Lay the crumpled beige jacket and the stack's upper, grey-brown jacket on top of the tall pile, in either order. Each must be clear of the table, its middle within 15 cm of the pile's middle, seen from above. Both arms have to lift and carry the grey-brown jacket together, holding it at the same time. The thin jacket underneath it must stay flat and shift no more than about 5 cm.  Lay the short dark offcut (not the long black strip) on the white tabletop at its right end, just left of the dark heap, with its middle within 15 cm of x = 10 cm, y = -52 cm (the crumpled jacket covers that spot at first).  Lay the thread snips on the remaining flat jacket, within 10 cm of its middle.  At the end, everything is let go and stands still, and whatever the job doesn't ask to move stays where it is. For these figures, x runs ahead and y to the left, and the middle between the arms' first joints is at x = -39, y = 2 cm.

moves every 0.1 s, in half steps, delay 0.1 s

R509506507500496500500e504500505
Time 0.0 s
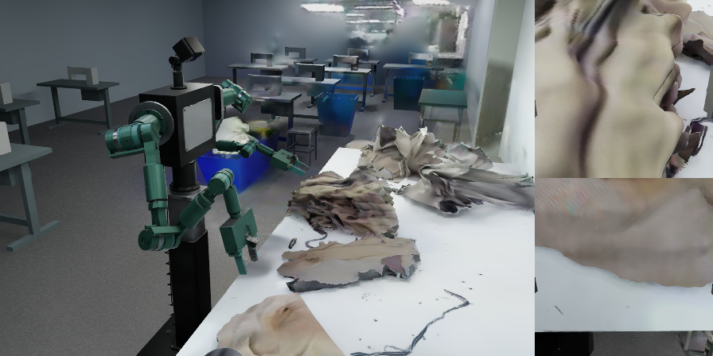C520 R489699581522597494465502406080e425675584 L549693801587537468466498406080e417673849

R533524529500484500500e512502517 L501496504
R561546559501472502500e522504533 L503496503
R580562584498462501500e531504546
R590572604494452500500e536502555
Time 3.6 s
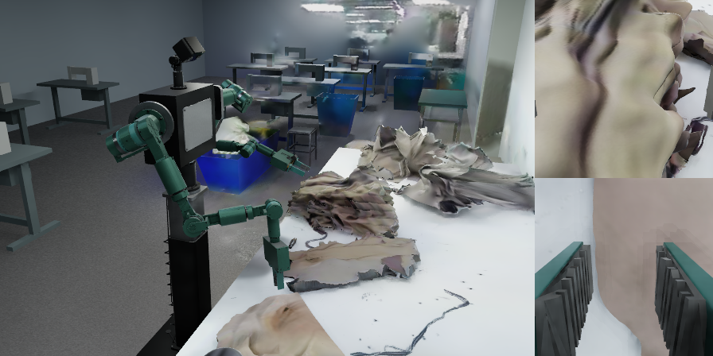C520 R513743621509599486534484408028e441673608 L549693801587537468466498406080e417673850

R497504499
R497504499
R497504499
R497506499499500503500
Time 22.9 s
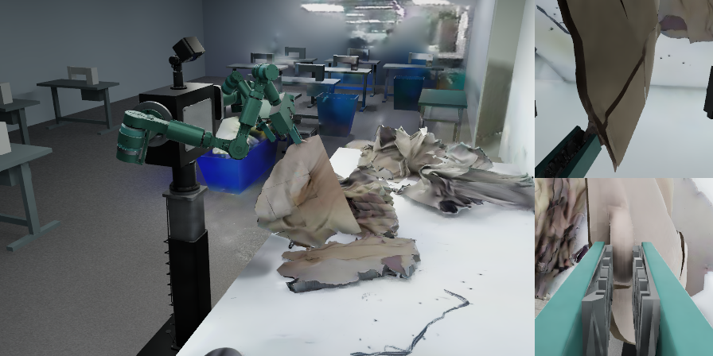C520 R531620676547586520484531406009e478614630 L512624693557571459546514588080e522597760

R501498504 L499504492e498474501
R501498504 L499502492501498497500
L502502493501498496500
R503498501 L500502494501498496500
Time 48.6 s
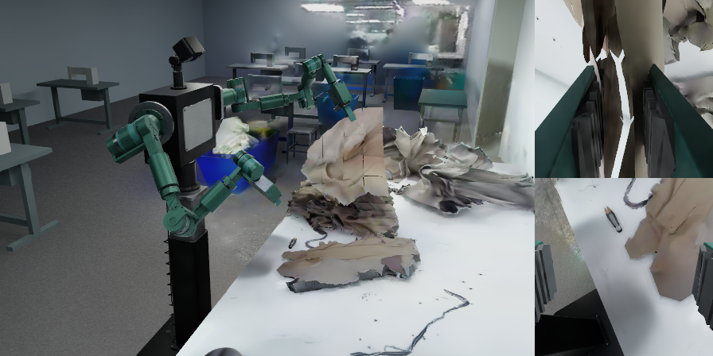C520 R507670655532571563567530432062e439660576 L597624776548585477490532594016e546602846

R502508506503498497500 L499514522492498501490
R500508506503496497500 L500516525492496501490
R503506508502496495500 L500516523494498500490
R503508508502496495500 L498516524494498500490
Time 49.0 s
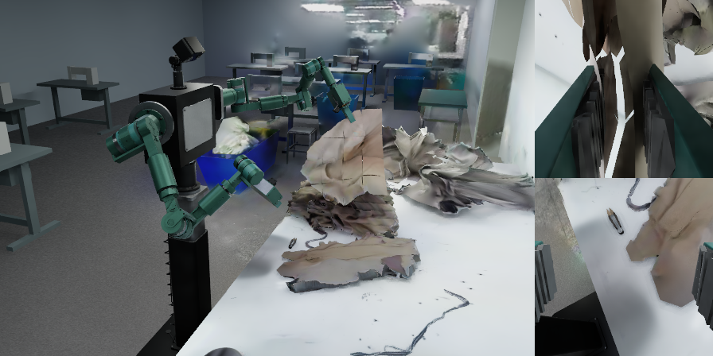C520 R507672656532569565570529435062e437662576 L597627781548583473488537592016e544605853

R502508506 L500516523491498499490
R502508506503498497500 L500516525491498499490
R502506506502496495500 L500514523494498500490
R502506506503496497500 L499514522494498500490
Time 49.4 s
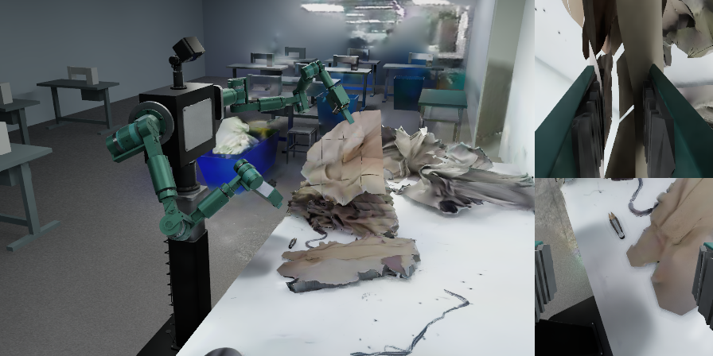C520 R507674657532567567573528437062e435664577 L597630786549581468488542590016e540609861

R503508508503498497500 L499514522492498501490
R503508508502498495500 L500516523492498501490
R503506508502496495500 L498516524494498500490
R503506508 L498516524494498500490
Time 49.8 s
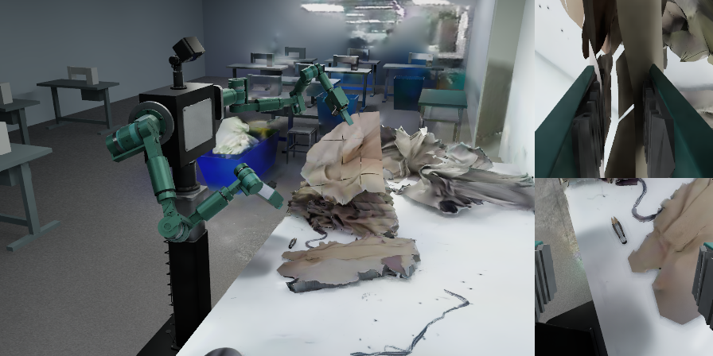C520 R508675659533564569575526440062e434666577 L597632790550579464487547587016e536612868

R501508508503498497500 L500516525492498501490
R503506508502496495500 L500516525492498501490
R503506508503496497500 L499514522494498500490e478518527
R503506508503498497500 L498516520494498500490e476516528
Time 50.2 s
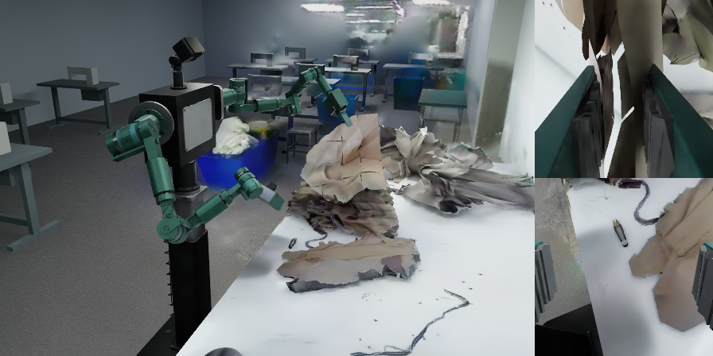C520 R508677661533562571578525442062e432668579 L597636796550577460486553584016e530615876

R503506508502498495500 L499520522493498498490
R503506508 L497520522493498498490
R503506508501498497500 L497520522492498501490
R503506509502496495500 L497518522492500501490
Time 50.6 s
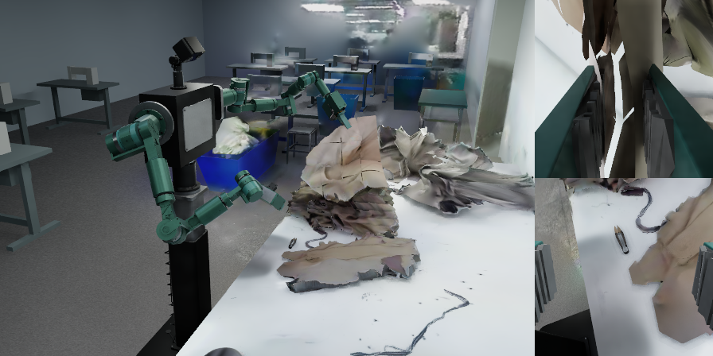C520 R509677662534560573579524444062e431669580 L597639799551574456486557581016e525616882

R503506509502496495500 L497518522494500500490
R503506509503498497500 L497518522494498500490
R503506508503498497500 L498516520494498500490
R503506508502498495500e495502498 L498518520494498500490
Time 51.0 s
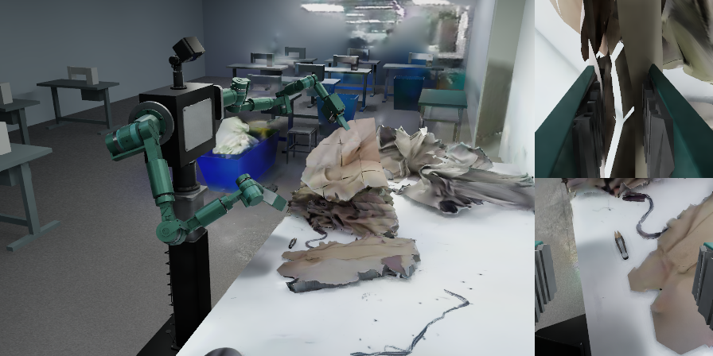C520 R510679664534557575581522446062e430670581 L596643804552571452485562577015e516615890

R503504508 L497520520491498499490
R503504508501498497500 L497522520491498499490
R503504509502496495500 L497522520494500500490
R503504509 L497522522494500500490
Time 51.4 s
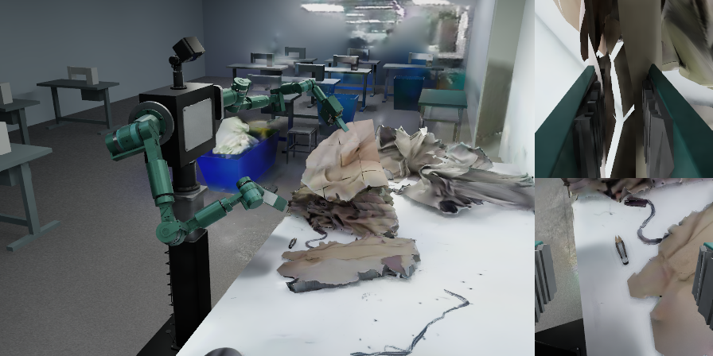C520 R511680665535555576583520448062e429671581 L595645807553567448487567573015e510612895

R503506509503498497500 L495522521494498500490
R503504509502498495500 L495522521492498501490
R503504508 L496520518494498500490
R503504509503498497500 L498520518494498500490
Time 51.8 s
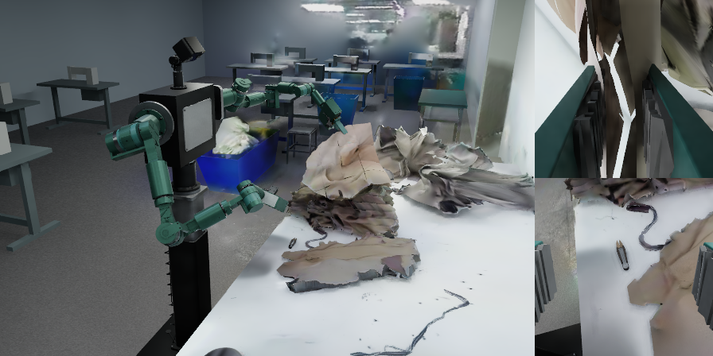C520 R511680667535553577584519449062e429672583 L595650811554564446486571570015e504607899

R503504509502498495500 L496522518493500498490
R503506509502498495500 L496522518492498501490
R506504511 L497520520492498501490
R506506511503498497500 L497522520492500501490
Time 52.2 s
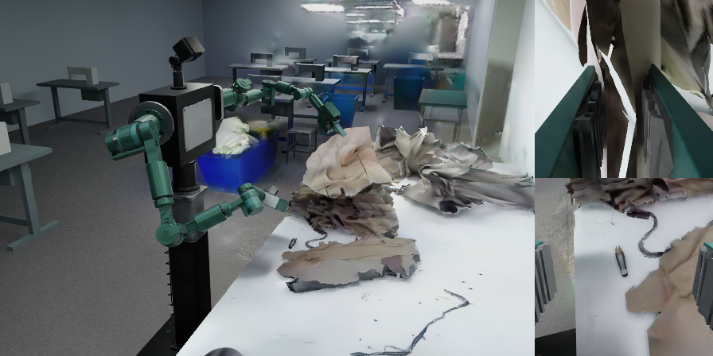C520 R512682669535551579585517451062e428673585 L594654815555560442488574566015e499602902

R506504511502498495500 L496524518492498501490
R504504511502498495500 L496522518492498501490
R503504509 L495520517494498500490
R504506511501500497500 L497520516492498501490
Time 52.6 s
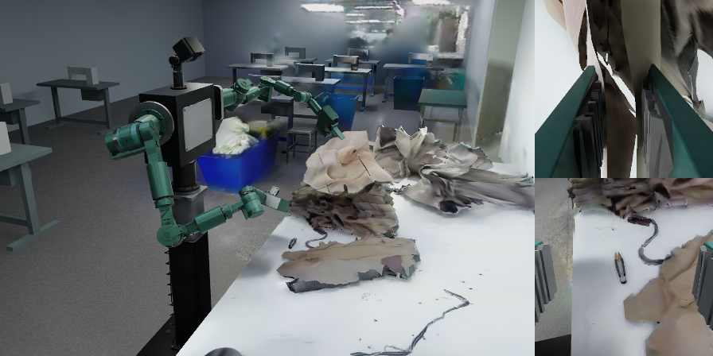C520 R513682671536548580587514452062e428674587 L593659818555557439487578562015e497599903

R507504513502498495500 L496522514491500499490
R505504513502498495500 L496522512490496501490e496494501
R505504513502498495500 L498520511492496501490
R505506513502498495500 L496526514492498501490
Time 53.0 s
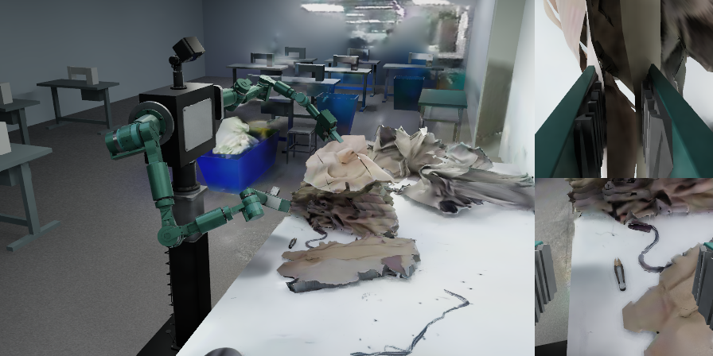C520 R515683674537545581588511454062e427676589 L592664821556554437488580558015e495599903

R505506513502498495500 L496526514489498500490
R505506513 L498518513489498500490
R507504513503500497500 L501514510490498501490
R507504513502498495500 L506508504490498497490
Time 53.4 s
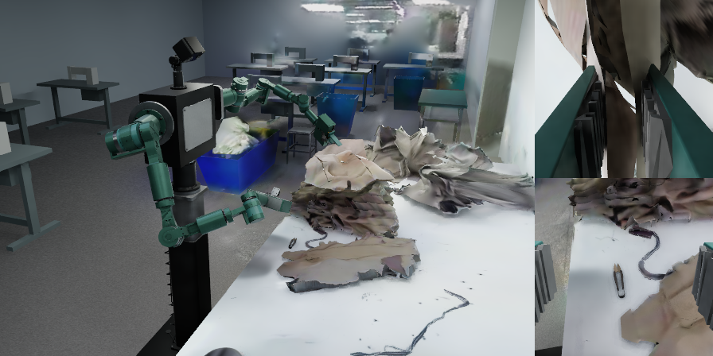C520 R516684677537543582589509455062e427677592 L592669824556549434488584553015e492606904

R505506515501498496500 L503512503490498495490
R508504516502498495500 L501518504490500497490
R508504516 L503518503489498500490
R505504515502500495500 L501518504491498499490
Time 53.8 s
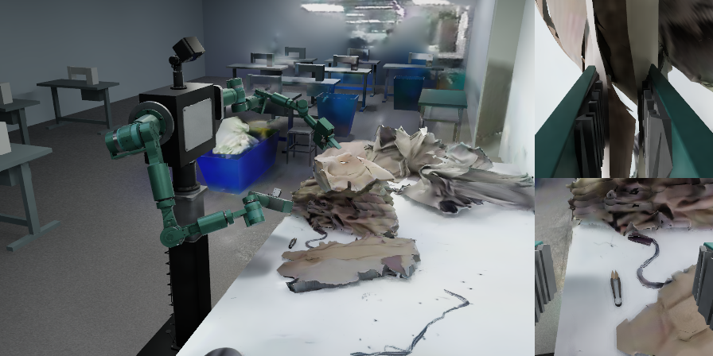C520 R517686681538540584590506457062e427678595 L591674825557544431490588547015e487621904

R505504513 L501516504493500498490e477568489
R504504511501498497500 L501514504493498498490
R504502511 L501510502493498498490
R505502509501500497500 L499514503494500500490e484556484
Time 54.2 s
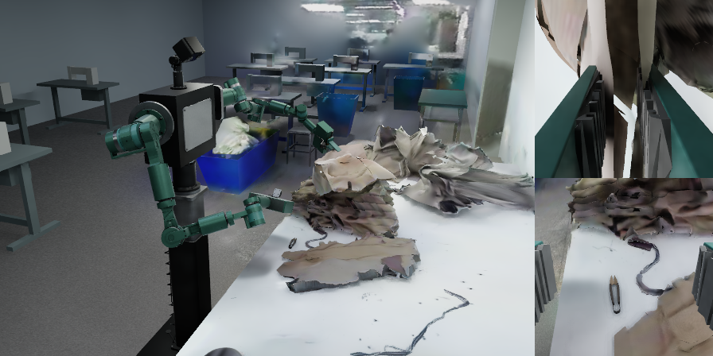C520 R518687683537539584590505458062e427679597 L591677826558541429491589544014e484631902

R505502507 L501512502494500500490e485552482
R503504508501498497500 L503508501494498500490
R503502509 L501510502
R503500508 L499512503496500501490
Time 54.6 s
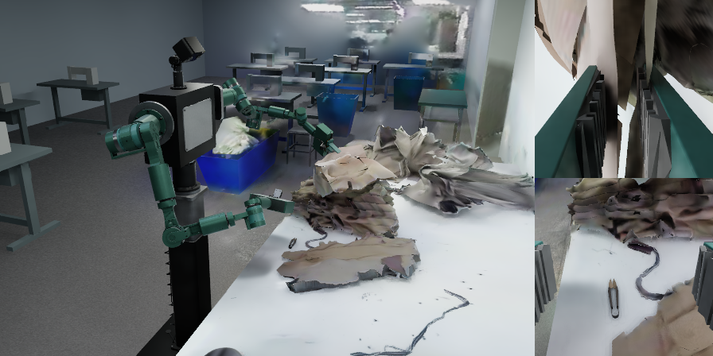C520 R518688684537537585591504458062e427679598 L592679827558538428492591541014e481640899

R502502506501500497500 L498510501e488548479
R502502506 L500508500496498499490
R502502506 L501506502
R504500505 L501506502
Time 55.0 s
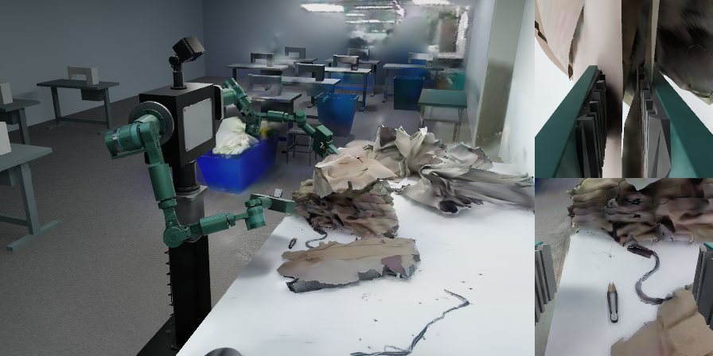C520 R519688686538536585591503458062e427679600 L591681827559536428493592539014e479648895

R503502503501500497500 L500508500e493540475
R501502504 L498508501496500501490e491550467
L500504500
R501500504 L500504500
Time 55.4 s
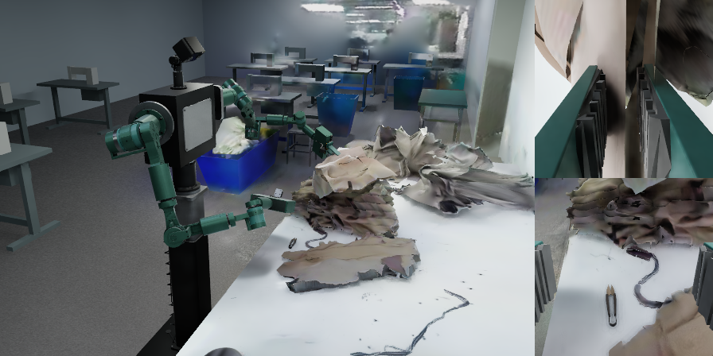C520 R520688686538535585591502459062e427680600 L591682827559535427493592538014e478655891

R501500504 L501506502e495534474
R501500504 L499506503e495542468
R501502504499498498500 L500504500
L500506500496500501490
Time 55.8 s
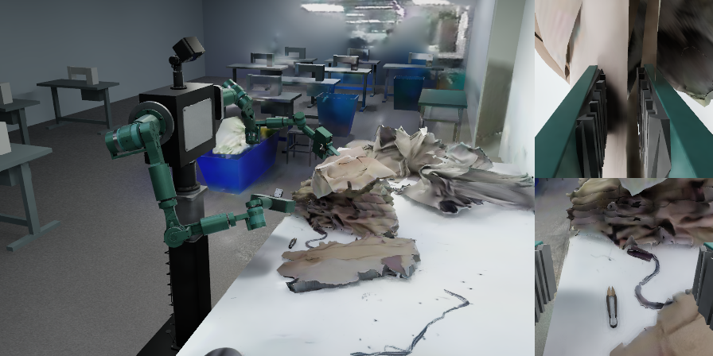C520 R520689687538536585591501459062e427680601 L591683828559535427493592538014e478659887

R503500501 L500506500e498526477
R503500503 L498506501e496530472
R501502504501500497500 L500506500
R501502504 L500506500496498501490
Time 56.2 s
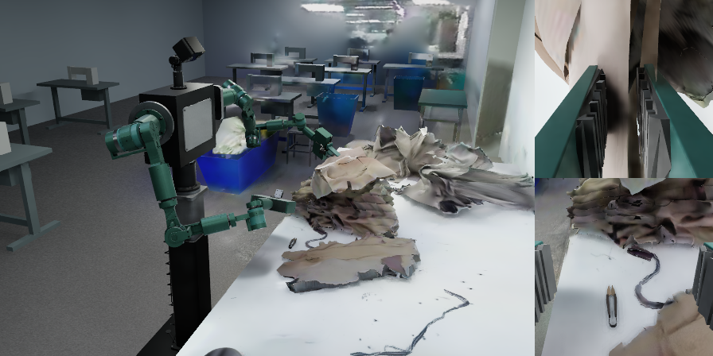C520 R520689688538535586591500459062e428680601 L591684828559533426493593537014e478663883

L498504501
Le500516483
Le501514485
hold
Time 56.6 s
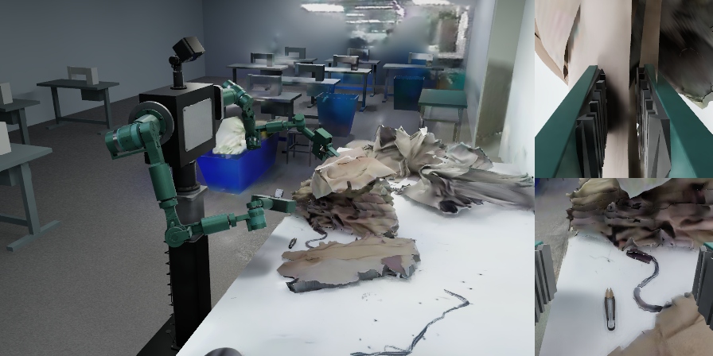C520 R520688688538535586591500459062e428680602 L591684828559533426493593536014e478665882

hold
hold
hold
L500502500500500500540
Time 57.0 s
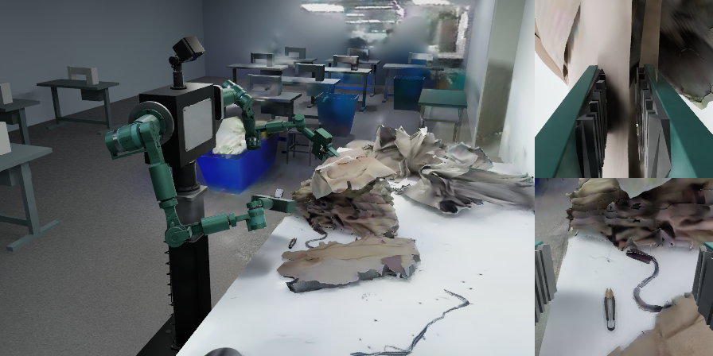C520 R520688688538535586591500459062e428680602 L591684828559533426493593536014e478665881

L500500500500500500540
L500498500501500497534
L502498499501500497523
L502500499500500500512
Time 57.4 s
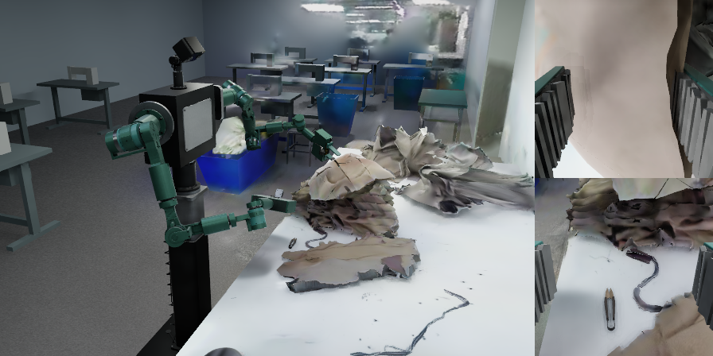C520 R520688688538535586591500459062e428680602 L591686829559534427491593536055e478665881

hold
hold
hold
hold
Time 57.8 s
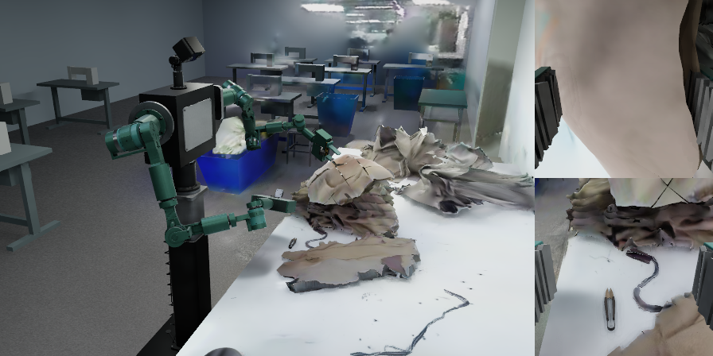C520 R520688688538535586591500459062e428680602 L591686829559534427491593536056e477665881

hold
hold
hold
hold
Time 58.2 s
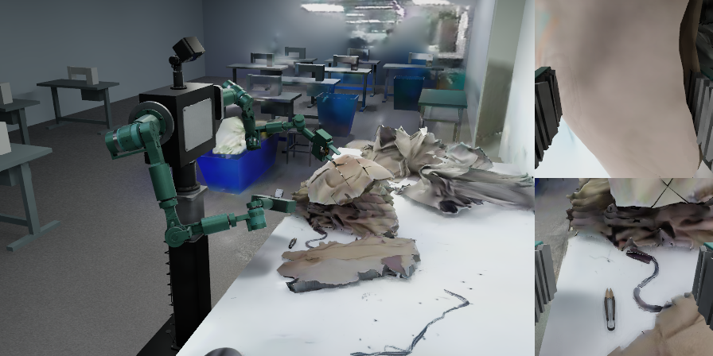C520 R520688688538535586591500459062e428680602 L591686829559534427491593536056e477665881

hold
L491498510
L483496519
L482498521
L488500515e494516483
L488498515e495518480
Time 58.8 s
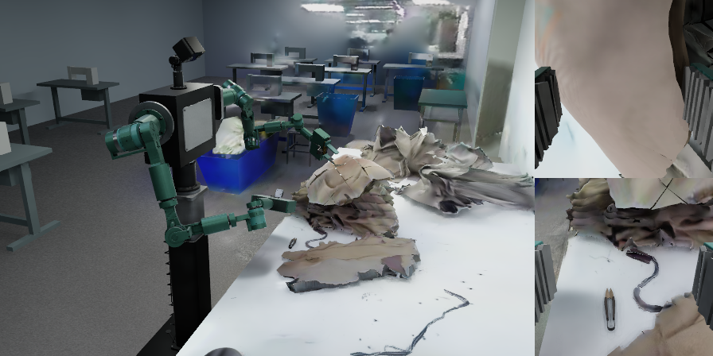C520 R520688688538535586591500459062e428680602 L588685832559534427491593536056e475665882

L485492518
L481492519
L481494519503500501500
L481494519e488508491
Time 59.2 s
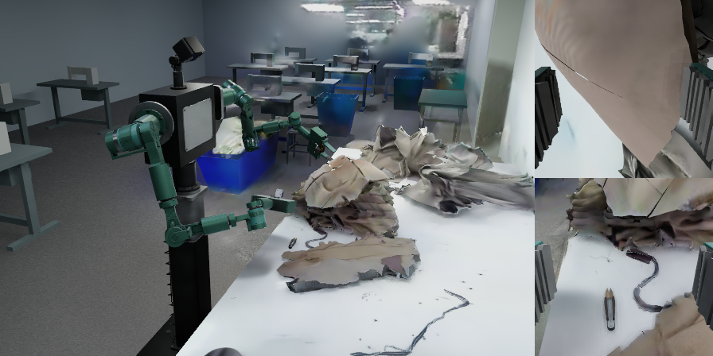C520 R520688688538535586591500459062e428680602 L584684836559535427491592537056e473667880

L481494519e489514487
L489496512
L491488503503496501500
L487480500506494504500
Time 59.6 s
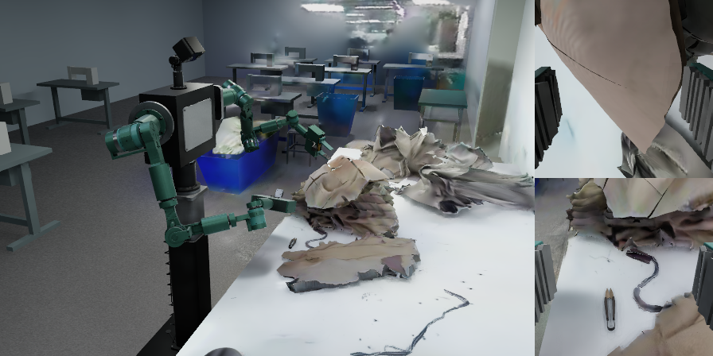C520 R520688688538535586591500459062e428680602 L581682838559536428490592538056e470668880

L485478501508496504500
L486478503508496504500e491498503
L487478500508496504500e492498503
L487478500507496502500
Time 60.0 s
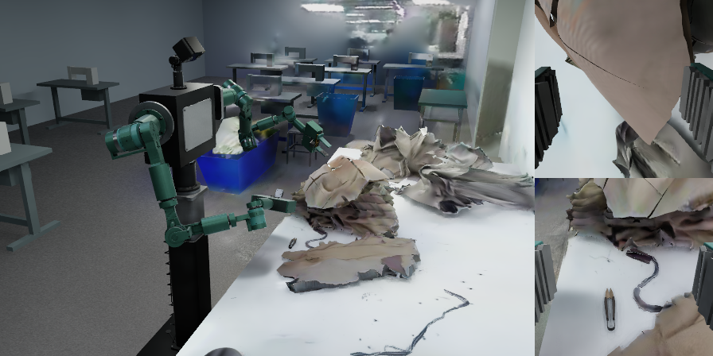C520 R520688688538535586591500459062e428680602 L578676838561542433485590542056e467666882

L490484501
L492484501503496503500
L489478498506496504500
L489478498508496504500
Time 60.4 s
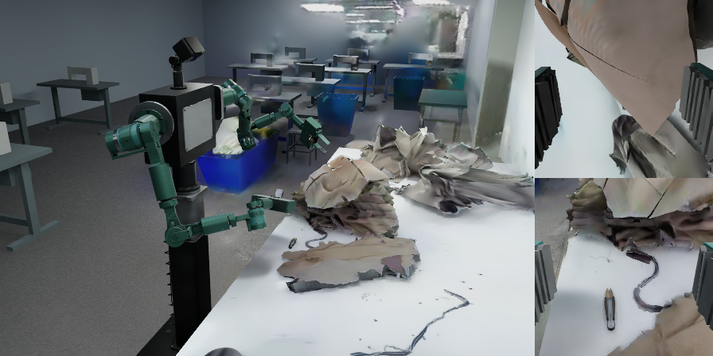C520 R520688688538535586591500459062e428680602 L576672838562545436482588545056e466664883

L489476498508496504500
L487476500508496504500
L487476500507496502500
L493484498
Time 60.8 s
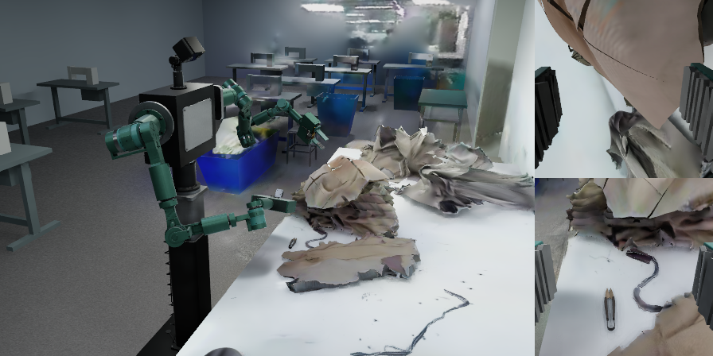C520 R520688688538535586591500459062e428680602 L573668838563550440479585548056e465662886

L493486498503496503500
L489478498506494504500
L489476500508496504500
L494486500
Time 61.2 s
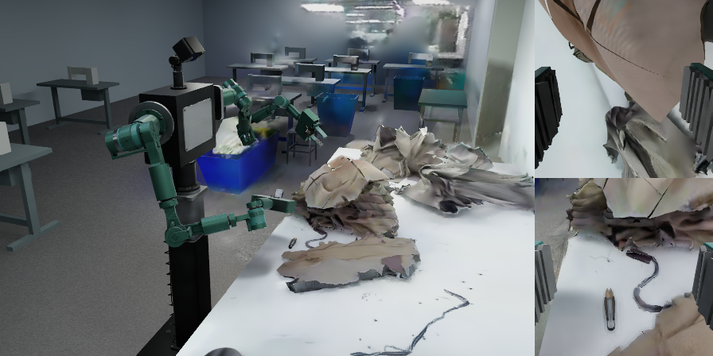C520 R520688688538535586591500459062e428680602 L571663838563554444475583550056e466660888

L497496499
hold
hold
hold
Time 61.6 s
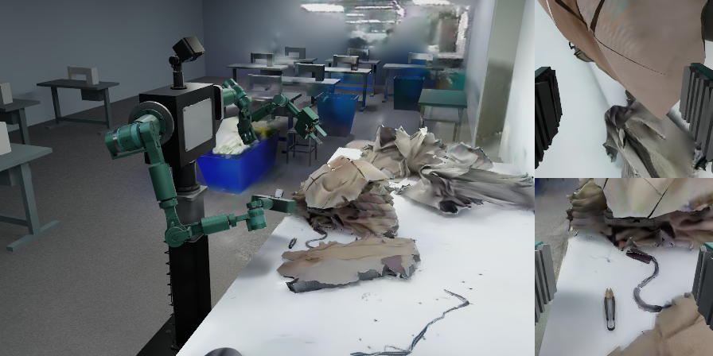C520 R520688688538535586591500459062e428680602 L571663837563554444475582551056e467658889

L502498499e503496503
L505494496501500502500e511490507
L509490488499502504500e522480514
L515486482498504507500e533470520
L521484476499504509500e543460525
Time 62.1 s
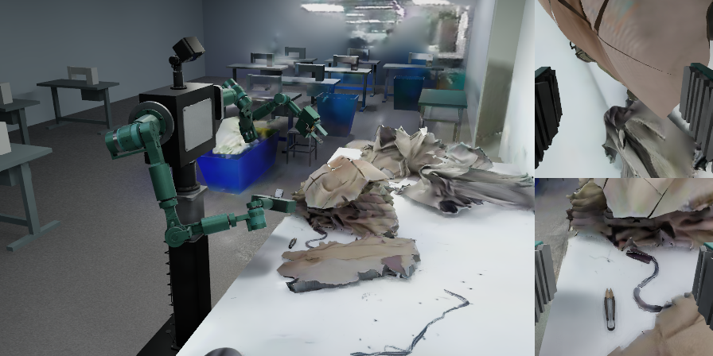C520 R520688688538535586591500459062e428680602 L573660836561556444473581552056e471654892

L525480468500504511500e554450528
L524480460501504515500e563438529
L525480451500504517500e572430524
L524480443500504519500e580422516
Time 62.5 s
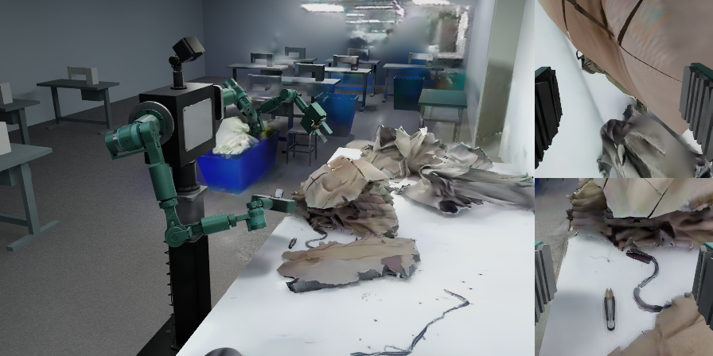C520 R520688688538535586591500459062e428680602 L578656827553561442466579552056e484642896

L524482436503504520500e586414510
L522486429505504521500e593408499
L518490419507502525500e597402487
L513494411507500525500e600398471
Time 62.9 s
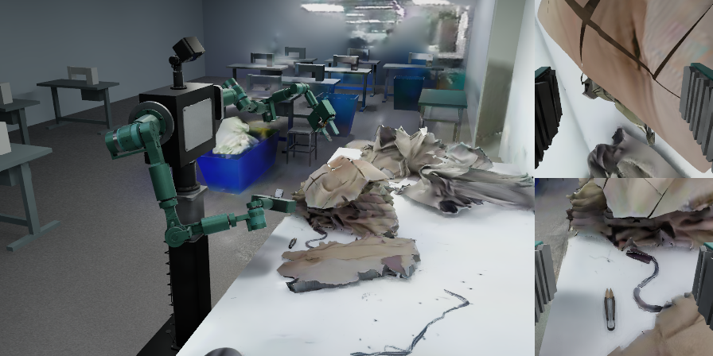C520 R520688688538535586591500459062e428680602 L583653812541571443453570554056e503623896

L507500406509500526500e597400457
L500510403512498528500e600400440
L494518398514496527500e594406424
L484526395516494526500e587410410
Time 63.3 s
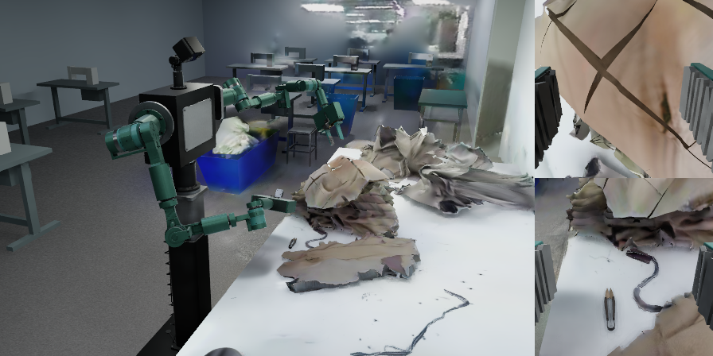C520 R520688688538535586591500459062e428680602 L583656789524584452436551557056e525600881

L479526393517492524500e580414396
L472536395518490521500e572424384
L464542398519490519500e561432373
L459548402520490516500e550444366
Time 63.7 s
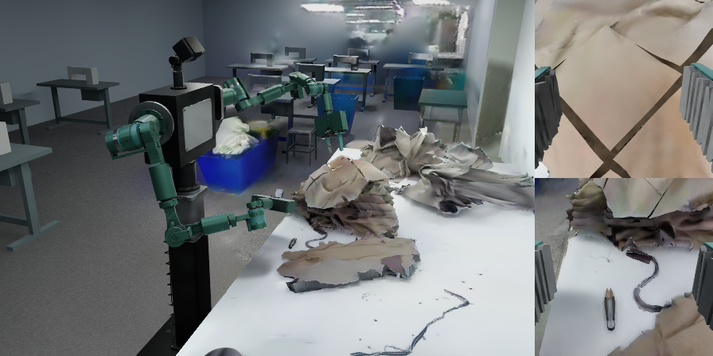C520 R520688688538535586591500459062e428680602 L578662769515592463425535556056e538586860

L452552405520490516500e540454359
L445556409520488514500e528464357
L441558417519488510500e515474361
L439556422517490507500e505482365
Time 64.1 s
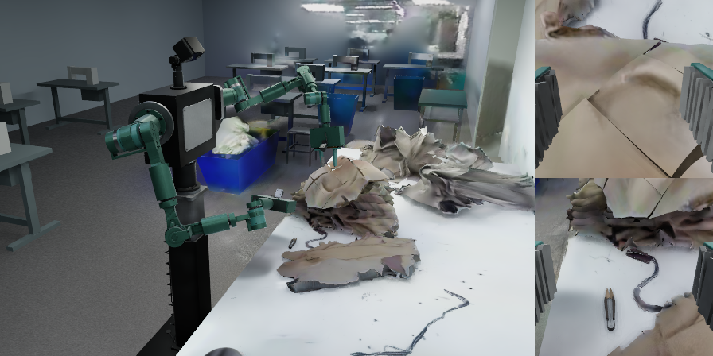C520 R520688688538535586591500459062e428680602 L567674750508597478417518552056e545578831

L438554431517490505500e495490372
L438554439517492505500e490498381
L441552447514492504500e483502391
L442548455511492502500e480504405
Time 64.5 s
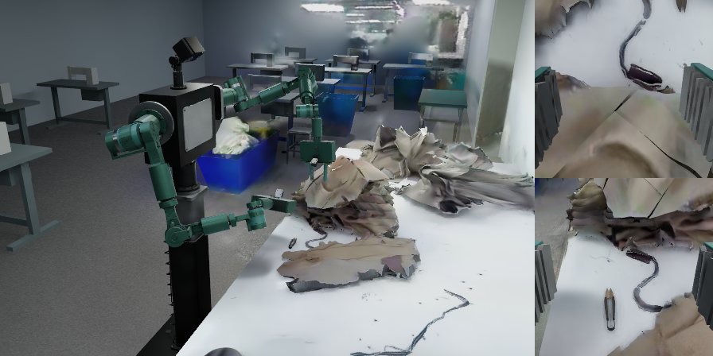C520 R520688688538535586591500459062e428680602 L555685737506599490412510547056e543576806

L448542461511494500500e477506417
L455534467508494499500e478508431
L462528475506496500500e482508449
L473520484504498501500e487506464
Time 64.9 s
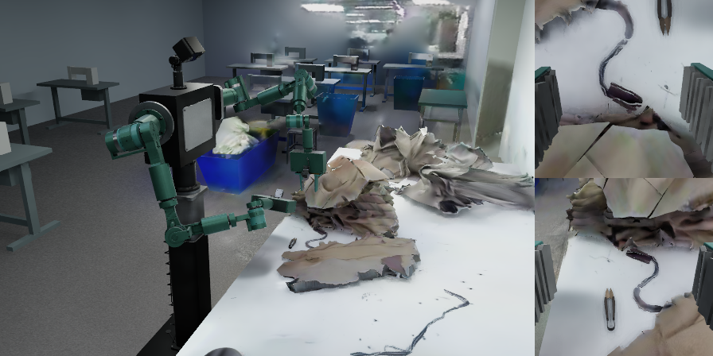C520 R520688688538535586591500459062e428680602 L545693730506600497410507543056e539577791

L484512491e491502480
L494506496e497500492
hold
hold
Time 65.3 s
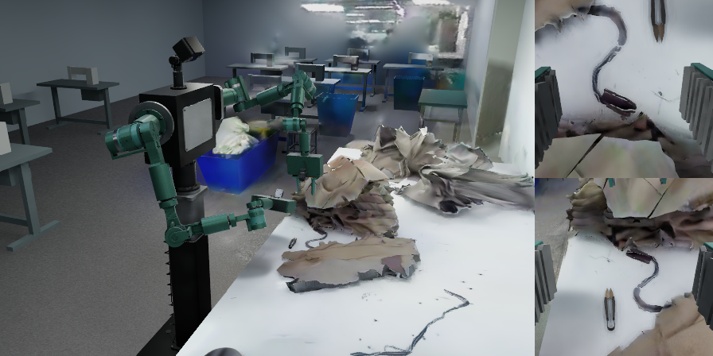C520 R520688688538535586591500459062e428680602 L543694729506600498410507542056e538579787

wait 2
L504516499e502512495
L517556494501500504500e504548482
L528598490503502509500e504586469
L530622494505502509500e501606466
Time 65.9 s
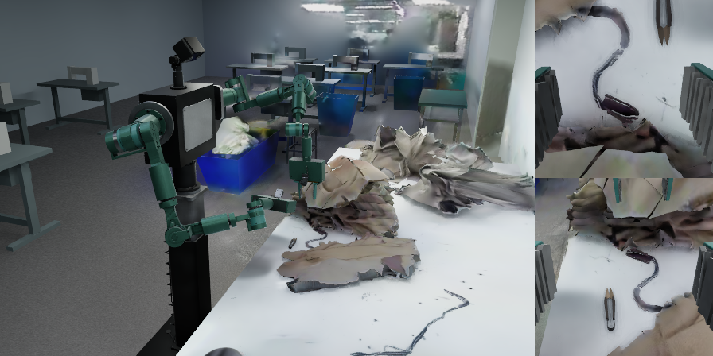C520 R520688688538535586591500459062e428680602 L547705728503600499410503543056e539587784

L523612500504500505500e496598472
L511578507502500506500e495566485
L503532503e498526494
L500506500
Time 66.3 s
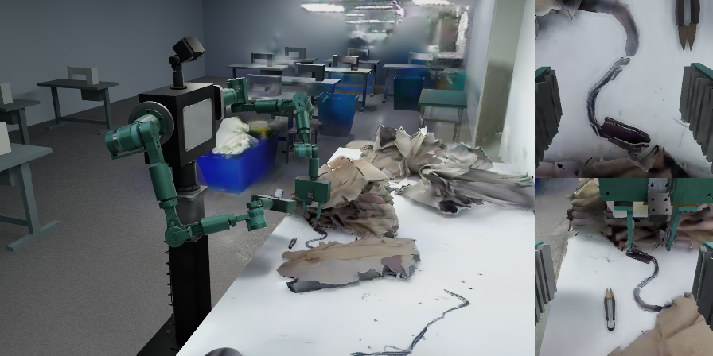C520 R520688688538535586591500459062e428680602 L550722729499600501410499543056e538602780

hold
hold
hold
L506510504499504498476
L512520509499504498476
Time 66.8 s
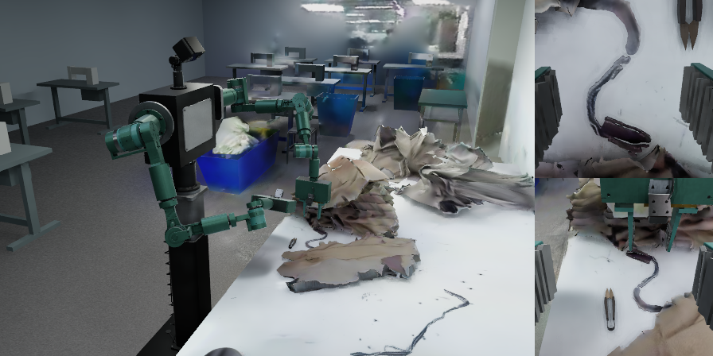C520 R520688688538535586591500459062e428680602 L551722728500600500410500544047e538603780

L512522511499504498485
L510518509499504498495
L512518509
L513520508499504498500
